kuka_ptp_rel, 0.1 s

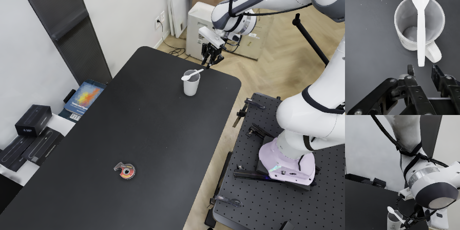R joints -78 26 34 -123 14 137 63, 438 -324 152, 20 36 -91, 87 -50 0, 31. Camera 281 455 944, 21 -47 -86, -91 -41 0

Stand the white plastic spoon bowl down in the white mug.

PTP_REL {A1 0.22, A2 0.41, A3 -0.11, A4 -0.04, A5 -0.11, A6 0.48, A7 -0.04}
GRIP(30.1)
